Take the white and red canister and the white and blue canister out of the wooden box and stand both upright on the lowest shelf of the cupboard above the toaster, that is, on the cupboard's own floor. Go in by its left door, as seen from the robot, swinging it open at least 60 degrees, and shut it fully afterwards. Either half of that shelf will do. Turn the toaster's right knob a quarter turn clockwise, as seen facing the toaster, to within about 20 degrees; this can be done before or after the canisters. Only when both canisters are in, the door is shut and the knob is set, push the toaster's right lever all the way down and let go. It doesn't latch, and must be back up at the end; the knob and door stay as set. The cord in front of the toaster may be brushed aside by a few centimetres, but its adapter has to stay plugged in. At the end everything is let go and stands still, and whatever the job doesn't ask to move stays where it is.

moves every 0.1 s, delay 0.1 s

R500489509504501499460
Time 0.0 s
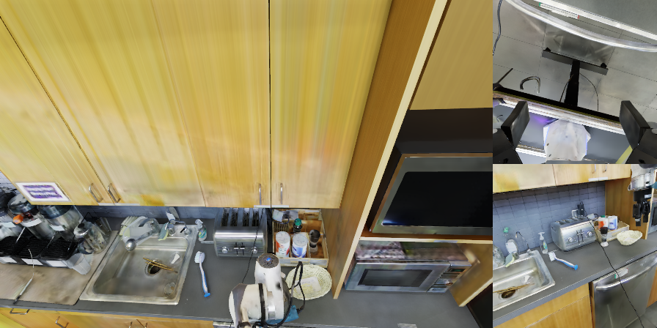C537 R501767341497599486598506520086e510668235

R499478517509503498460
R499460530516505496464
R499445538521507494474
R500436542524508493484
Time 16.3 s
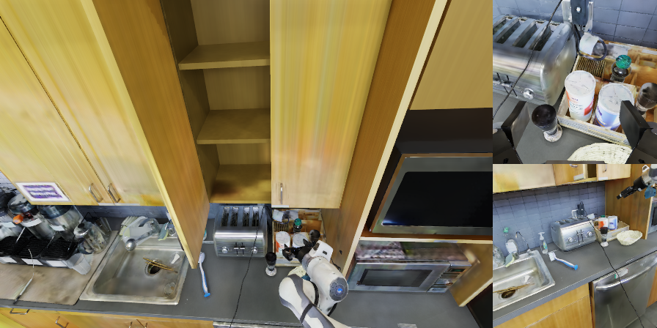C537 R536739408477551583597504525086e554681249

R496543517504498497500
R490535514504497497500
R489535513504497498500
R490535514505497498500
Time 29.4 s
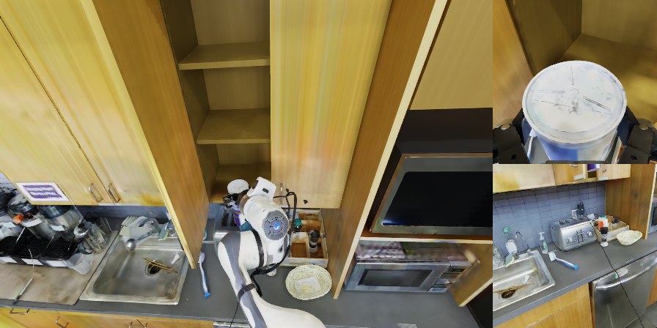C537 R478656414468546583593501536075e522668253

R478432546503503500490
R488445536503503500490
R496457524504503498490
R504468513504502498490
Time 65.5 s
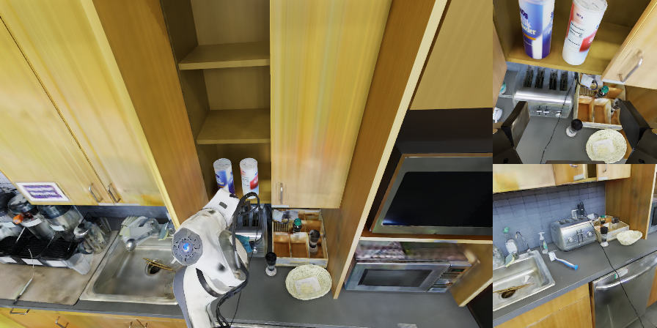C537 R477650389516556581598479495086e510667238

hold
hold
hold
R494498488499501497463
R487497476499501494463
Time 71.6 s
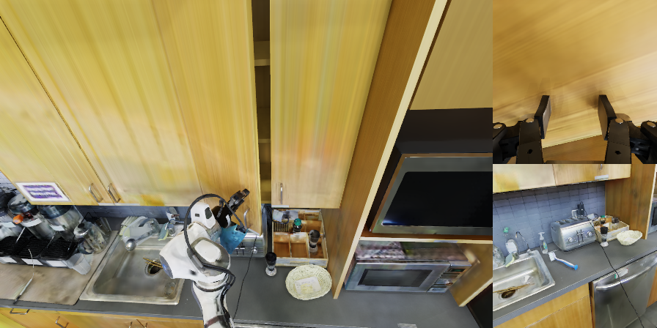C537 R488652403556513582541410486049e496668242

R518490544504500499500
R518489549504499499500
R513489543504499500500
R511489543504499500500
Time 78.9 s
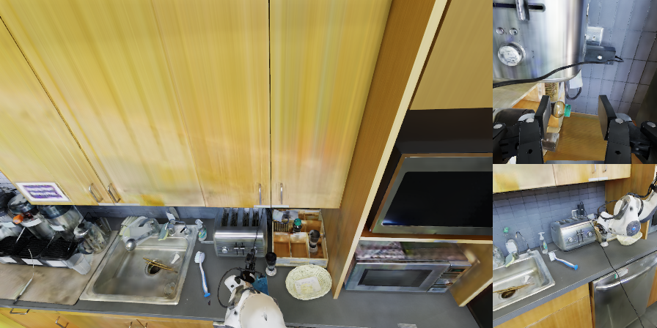C537 R490771416524512596494401514049e506673284

R512552496498499497500
R510548496498499497500
R510545506498498497500
R510542517498498497500
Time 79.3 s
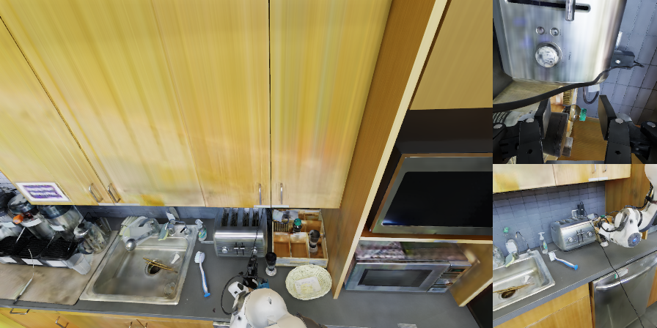C537 R491785416522513597491402515049e509678295

R511532518498498497500
R511524526499499497500
R510516529499499497500
R509510529499499496500
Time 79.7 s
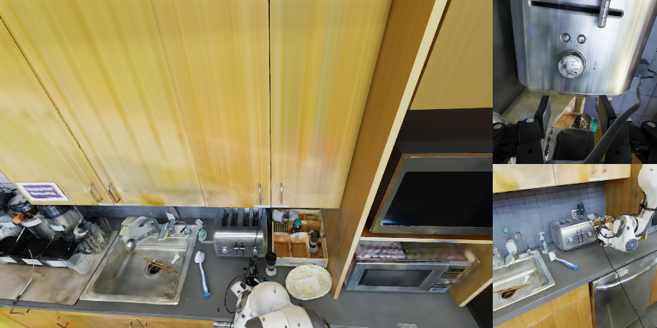C537 R493794423519512597490402515049e511684304

R505508526498498493500e494511513
R502508521496497491500e491509510
R499508516496497491500
R498507512496497492500
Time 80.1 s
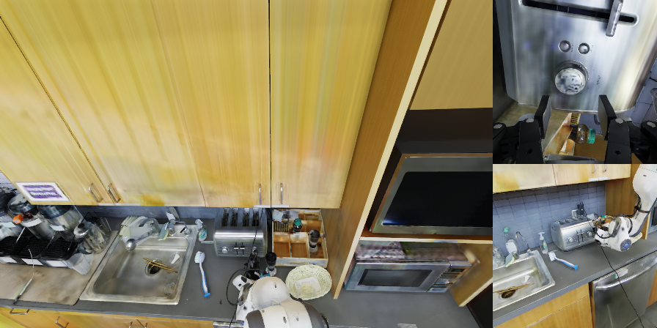C537 R493795432518510598485402513049e511689309

R499507506496498491500
R499507503495498490500
R498507500495498490500
R497507499495497490500e487498498
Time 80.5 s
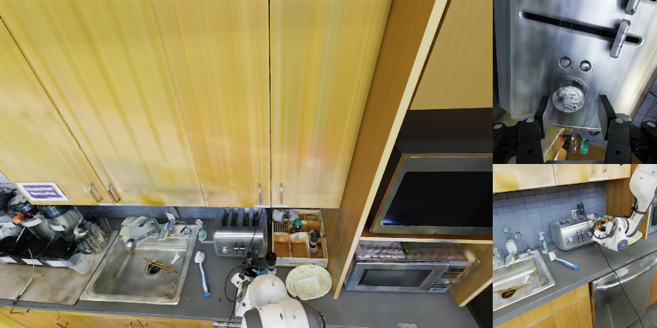C537 R490795435516510598478403513049e509691311

R498506498495497490500e486498498
R500505497496498491500
R502504497496499494500
R505504496496500496500
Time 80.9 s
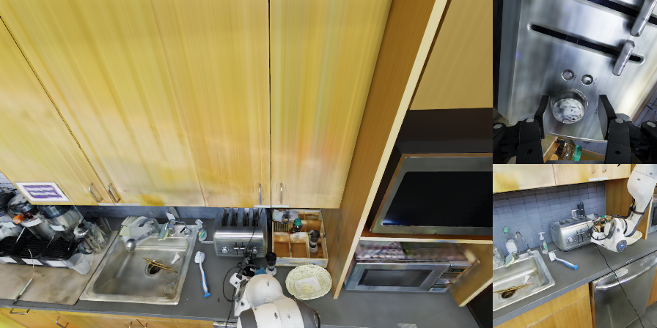C537 R487796436514510598471405514049e506691311

R508504495496500497500
R509504495496501497500
R509504494497501497500
R508504494497501497500
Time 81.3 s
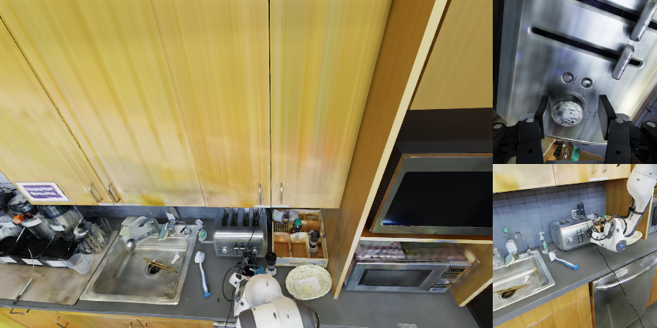C537 R487796436514510598470406514049e506691311

R507503495497501498500
R505501495
R503499496
R502496496
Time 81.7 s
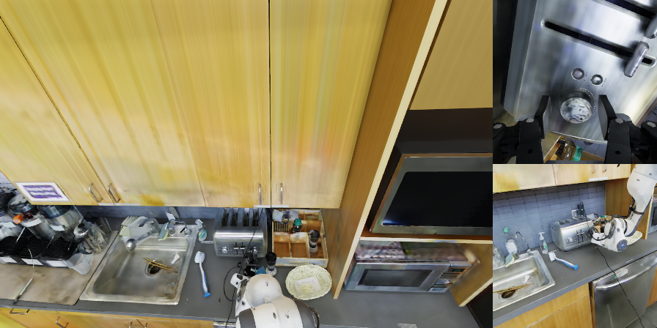C537 R489798436514512598468407516049e506691311

R501496496
R501496496
R501496496
R501498497
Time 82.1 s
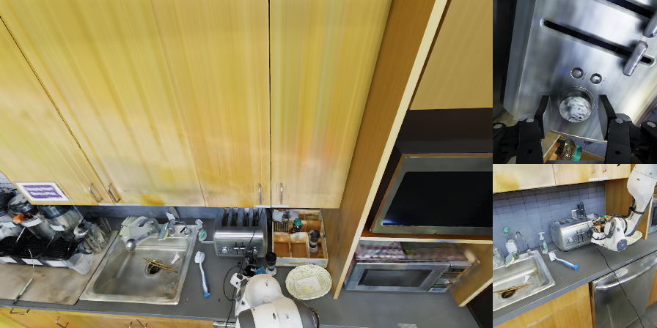C537 R489797436515512598468407517049e506691311

R501499498
hold
hold
hold
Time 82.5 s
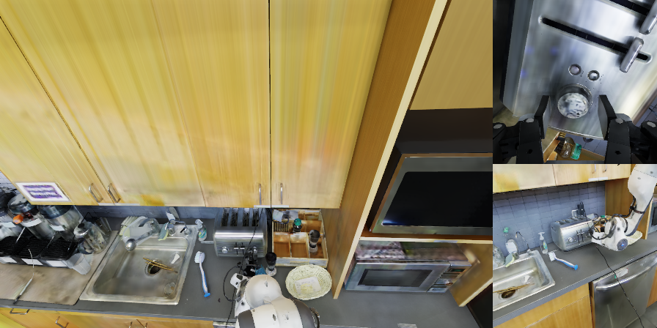C537 R489797435515513598468407517049e505690310

hold
hold
R500500501500500500460
R500500501500500500460
R500500501500500500460
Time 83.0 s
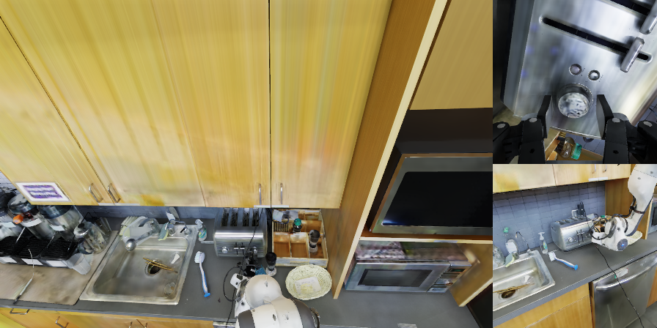C537 R489797435515513598468407517040e505690310

R500500501500500500464
R500499501501500500468
R500499501501500500468
R500499501501500500468
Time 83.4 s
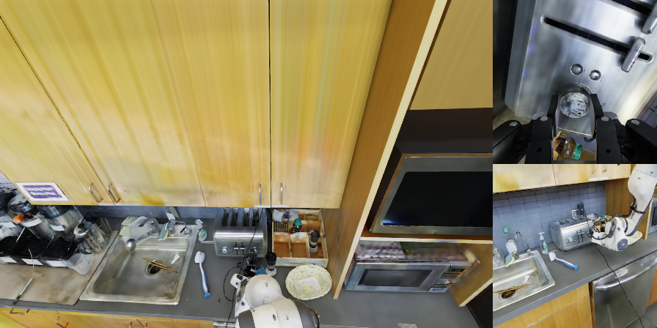C537 R489797435515513598468407517031e506690310

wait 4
R500499501502501508490
R500499501503501516490
R500499501506504533490
R500499501508505546490
R500500501510507557490
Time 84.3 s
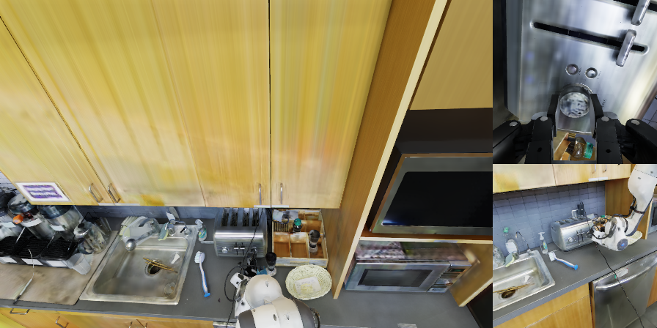C537 R489797435515513598486402515031e506690310

R500500501511507562490e511503502
R500501501512508566490e510503503
R500501501513508567490
R500502502512507564490
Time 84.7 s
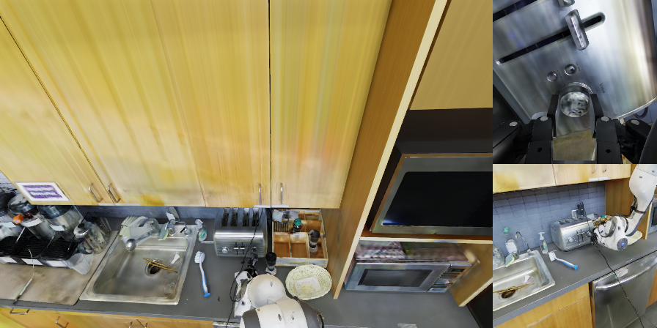C537 R489796435516513598545411505031e509690310

R500503502511506560490
R499503502510505550490
R499503502508504542490e508505504
R499504502506502528490e503504504
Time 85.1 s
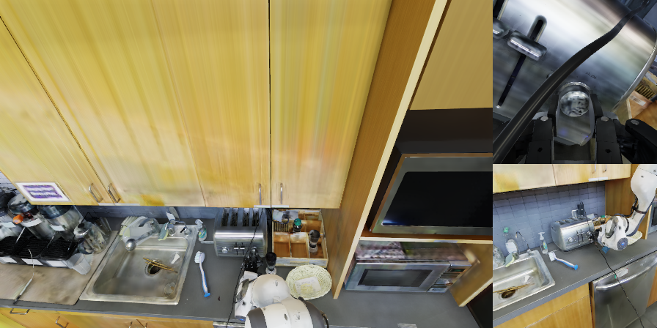C537 R489796434516513598586450492031e512690310

R499504503504500517490
R498504503502499508490
R498504503501498504490
R498504503501498503490
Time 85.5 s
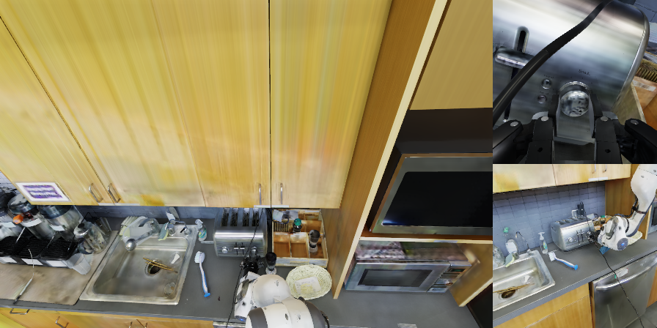C537 R489796434517513598593466489030e512690310

R498504503501498502490
R498504503
R498504503
R498504503
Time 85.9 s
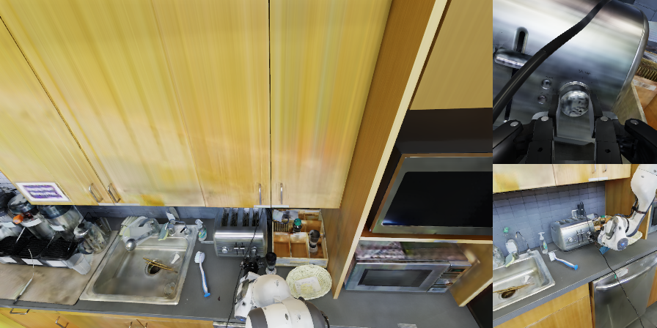C537 R489796434516513598594467489030e512690310

R498504503
R498504503
R498504503
R498504503500499501515
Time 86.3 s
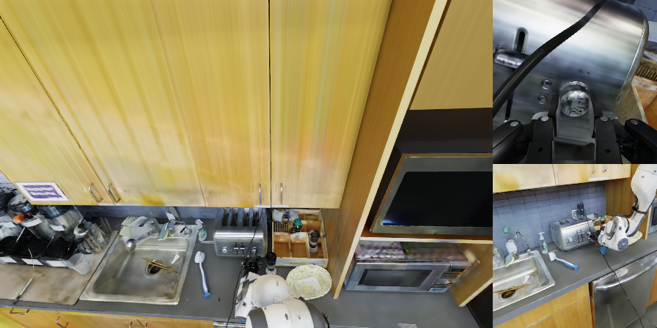C537 R489796434516512598594467489030e512690310

R498504503500499501515
R498504503500499501515
R498504503500499500508
R499504503
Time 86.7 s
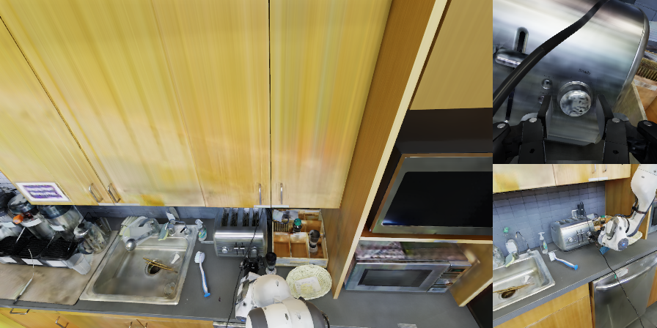C537 R489796434515512598594467489045e512691311

R499503503
R499501502
hold
hold
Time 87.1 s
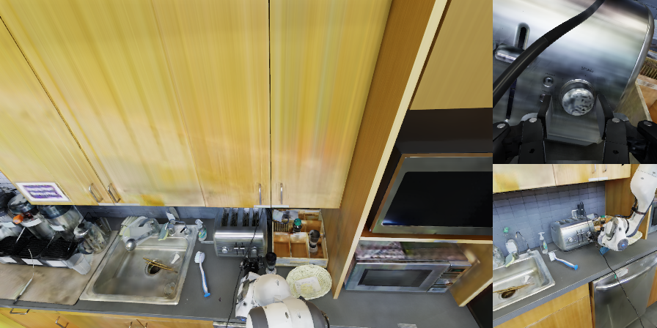C537 R489797435515512598594468490045e513692311

hold
hold
R498498487
R497496476
R499493461499500494500
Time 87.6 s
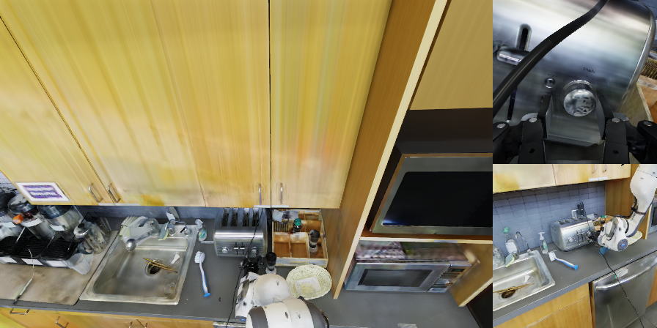C537 R488797435515512598594467490045e512691311

R501488449498500489500
R504483449498501487500
R509478446496502482500e482465459
R513476444496503477500e481464455
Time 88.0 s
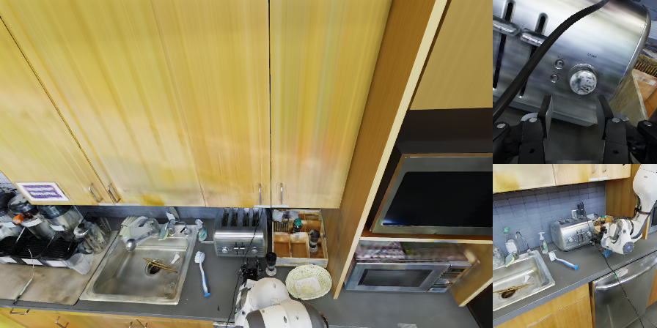C537 R487798425514513598592460493045e511688308

R513478453496503480500
R514476451496502479500
R516476449495503477500
R516480457496503480500
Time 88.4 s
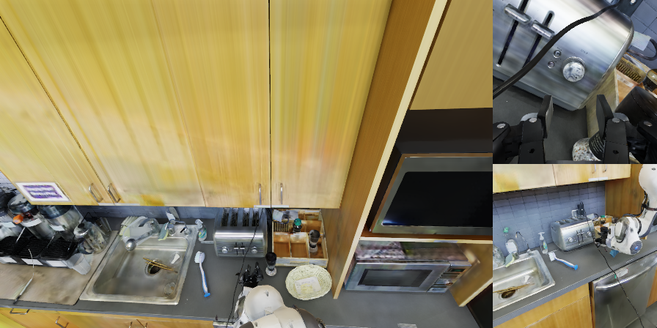C537 R488795414516514598583444495045e507681300

R513471459495503478500
R510461461495503476500
R503444469492504473500
R496429476490504472500
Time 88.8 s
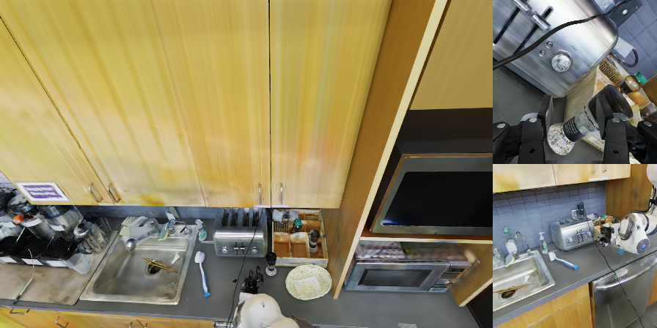C537 R490789406520515597569428497045e504676290

R483428492489504472500
R473434503489503473500
R467458514489503477500
R465481522489502480500
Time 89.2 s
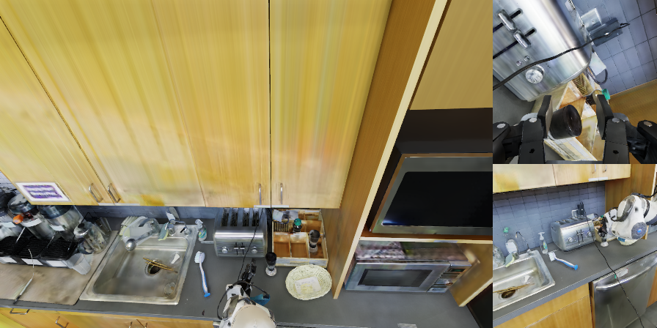C537 R485769406527516595547412501045e502670276

R466499528488503483500
R475509524489503488500
R478516530489503489500
R479519535490503488500
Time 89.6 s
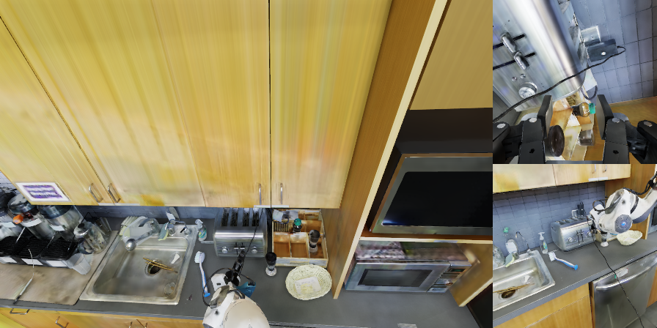C537 R475765412530518594532406508045e500671279

R479519538490503487500
R486524541490503487500
R494527540490503489500
R502528537491503491500
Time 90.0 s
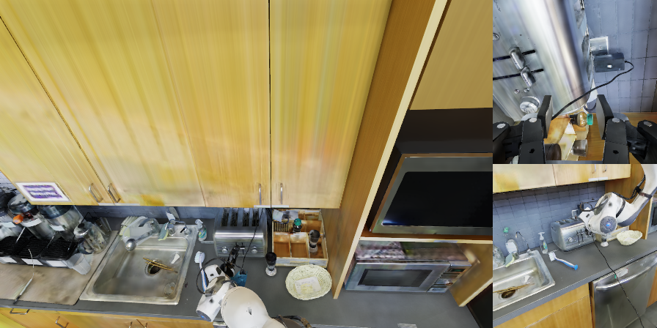C537 R469768422533521592521403514045e499676290

R505522527493503494500
R507518522494502495500
R507515517495502496500
R507512515496501496500
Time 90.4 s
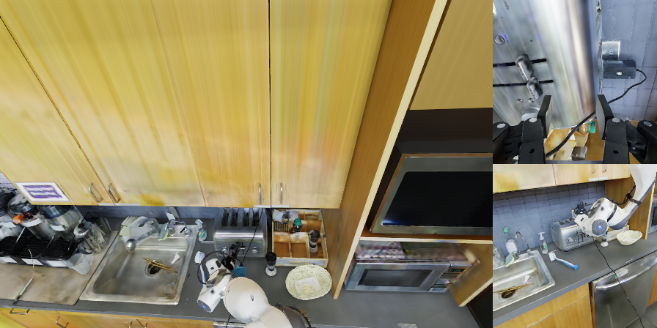C537 R470774430535523591515403519045e499681299

R507511514496501497500
R506510512496501497500
R505509511496500497500
R504509510496500497500
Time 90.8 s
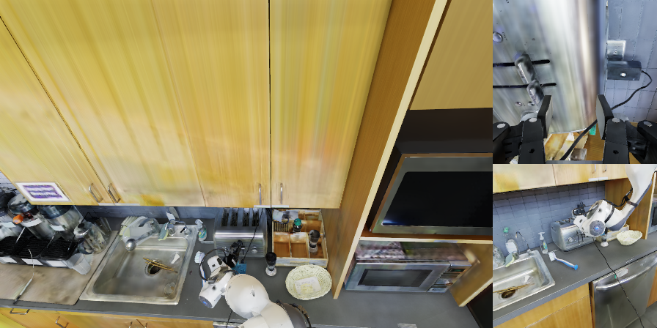C537 R472777434537524590513403521045e499683302

R504509510496500498500
R503508510497499498500
R502507507497499498500
R501506505497499499500
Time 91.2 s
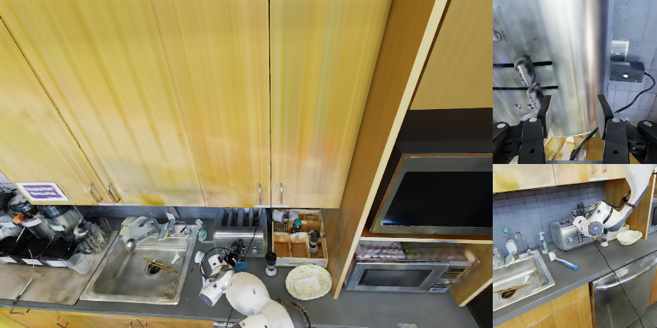C537 R473778436537524589511403522045e499685304

R501504503
R500503502
R501503502
R501503502
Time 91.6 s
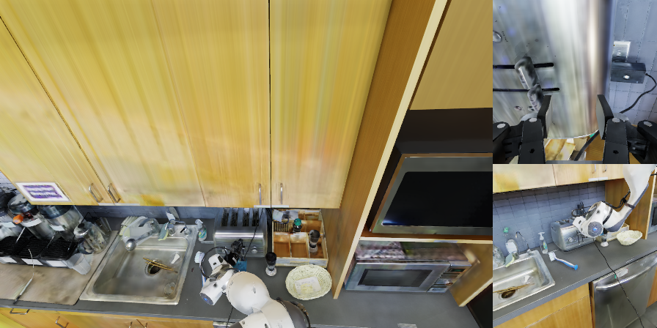C537 R473779437537524589510403522045e499686305

R501502501
R501502501
hold
hold
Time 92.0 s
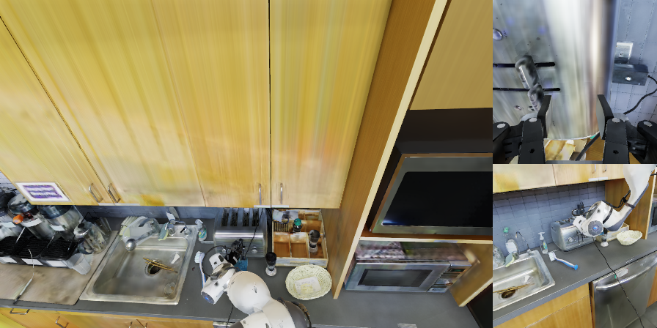C537 R473779437537526589510403524045e500686305

R498500499
hold
hold
hold
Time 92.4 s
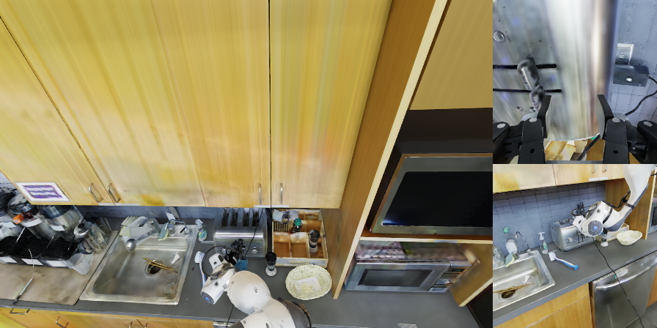C537 R473780437536526589510404524045e500686305

hold
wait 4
R501507500500501500460
R501513501500501500460
R501524500500501500460
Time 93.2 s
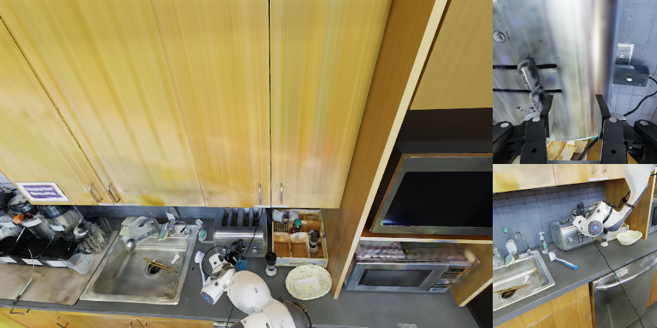C537 R473780437536527589510404525036e500686305

R501533500501501500468
R500539499502500500478
R498541499503500500487
R496540498503499501500
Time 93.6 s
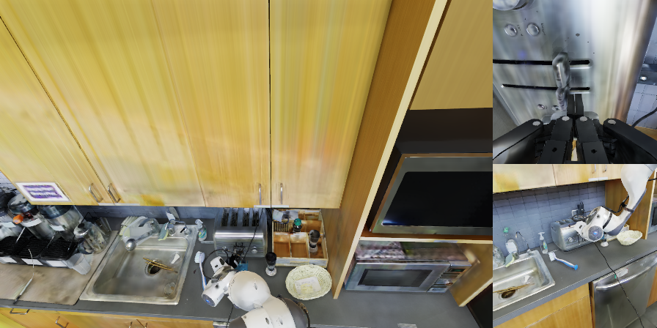C537 R474789436538528588509404526001e500689309

R496538498
R496535499
R496525500
R496521500503499501500
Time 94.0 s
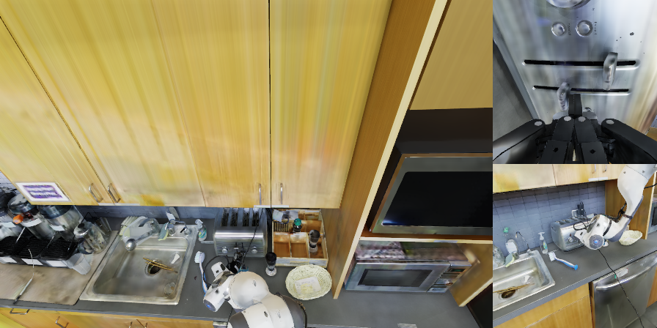C537 R474798435538528588509404526000e499694313

R496518500503498501500
R496516500503498501500
R496516500503498501500
R496516500503498501500
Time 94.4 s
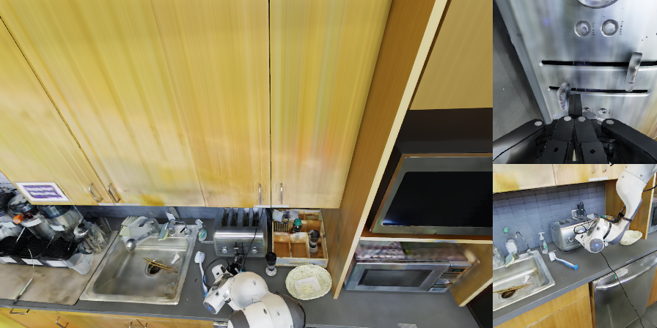C537 R474802435538528588510404526000e499696315

R496516500503498501500
R496517500
R496515500
R496513500
